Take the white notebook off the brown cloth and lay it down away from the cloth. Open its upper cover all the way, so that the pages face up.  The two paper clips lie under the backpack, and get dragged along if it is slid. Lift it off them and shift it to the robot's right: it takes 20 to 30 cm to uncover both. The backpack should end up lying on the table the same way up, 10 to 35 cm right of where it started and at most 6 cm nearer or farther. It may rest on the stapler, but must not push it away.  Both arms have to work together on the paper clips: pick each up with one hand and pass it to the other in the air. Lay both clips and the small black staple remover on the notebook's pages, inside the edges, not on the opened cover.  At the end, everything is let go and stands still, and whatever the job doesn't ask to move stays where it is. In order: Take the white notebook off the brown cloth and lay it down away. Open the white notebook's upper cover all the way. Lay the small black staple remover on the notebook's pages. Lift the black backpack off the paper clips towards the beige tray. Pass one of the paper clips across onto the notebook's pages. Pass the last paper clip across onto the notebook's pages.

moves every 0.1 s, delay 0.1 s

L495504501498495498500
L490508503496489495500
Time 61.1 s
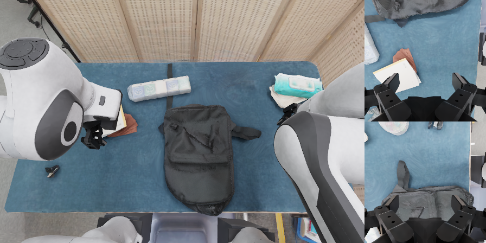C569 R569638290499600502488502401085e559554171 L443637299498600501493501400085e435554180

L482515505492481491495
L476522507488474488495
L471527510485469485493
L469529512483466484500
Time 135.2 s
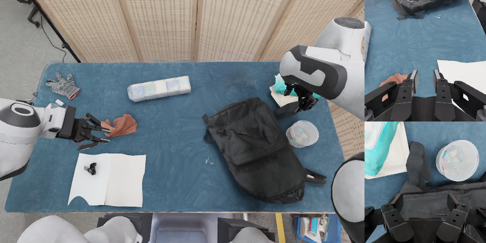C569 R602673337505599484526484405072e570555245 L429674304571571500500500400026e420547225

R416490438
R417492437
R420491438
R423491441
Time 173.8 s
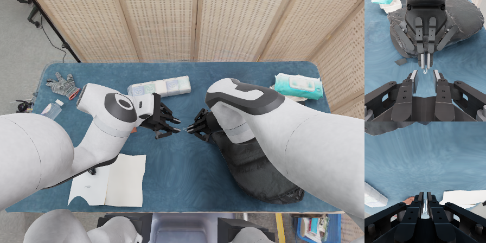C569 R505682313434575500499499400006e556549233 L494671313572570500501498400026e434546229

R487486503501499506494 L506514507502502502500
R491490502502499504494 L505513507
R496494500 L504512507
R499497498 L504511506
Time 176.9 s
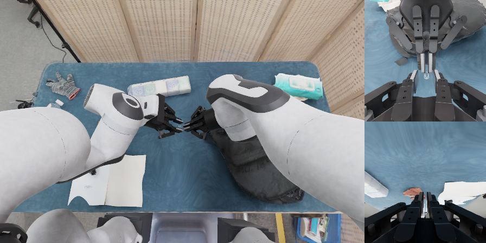C569 R501677314429571500500500400006e556549232 L496674314571571500500500400026e439547233

L501499498
L501500498
hold
hold
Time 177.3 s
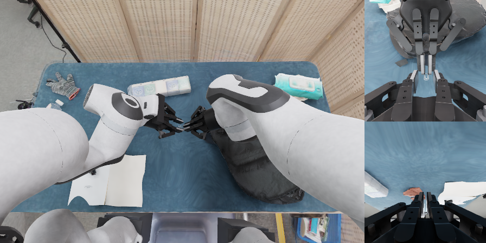C569 R501677314429571500500500400006e556549232 L497674314571570500499500400026e438547233

hold
L500501499500500501474
L500501500500500501474
L499501500500499501476
L500500500500499501492
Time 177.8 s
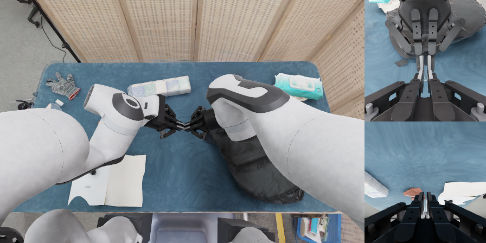C569 R501677314429571501500500400006e556549232 L497674314571570500499500400008e438547233

L500500500500500501494
L500500500500500500494
L500500500499500500494
hold
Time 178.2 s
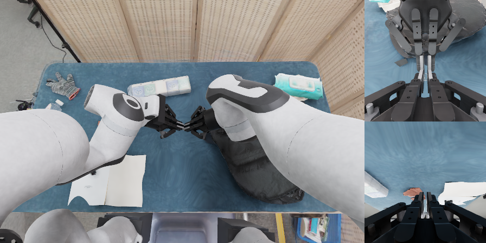C569 R501677314429571501500500400006e556549232 L497674314571571500500501400006e438547232

hold
hold
hold
hold
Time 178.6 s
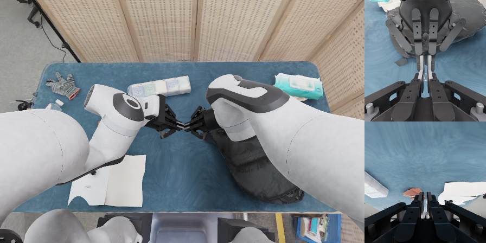C569 R501677314429571500499500400006e556549232 L497674314570571500500500400006e438547232

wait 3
R500501501500500500520
R500501501500500500520
R500501501500500500520
R500500501500500500508
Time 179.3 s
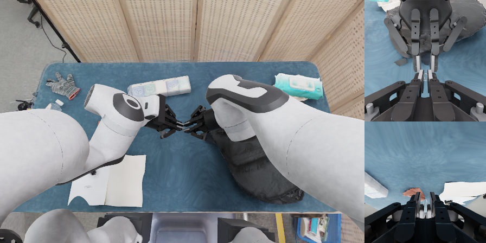C569 R501677314429571500499500400022e556549232 L497674314570571500500500400006e438547232

hold
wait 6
R507493500 L493496500
R514487500 L487491499
R527477497500500497500 L471492490
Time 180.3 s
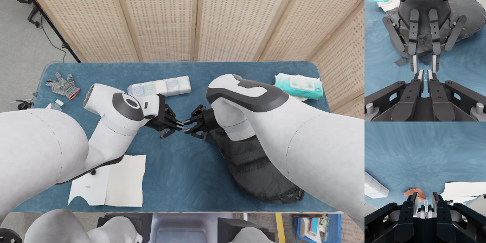C569 R501677314429571501499500400025e556549232 L496674314570571499499500400006e437547232

R538468491499499495500 L459493480
R554457481499499488514 L443498465
R565450471499500483514 L434503452501499497494
R574447461500501478524 L431505444501499496494
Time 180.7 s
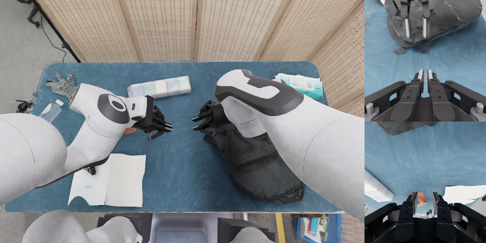C569 R509674316433575500498499400026e558548229 L486674312568573498499499400006e433546230

R578446454500502475511 L432505442502500495494
R580448450500502473521 L434504443504500495494
R581451449499502473511 L435505446505500495494
R582454450499502472521 L436506449505500496494e488508445
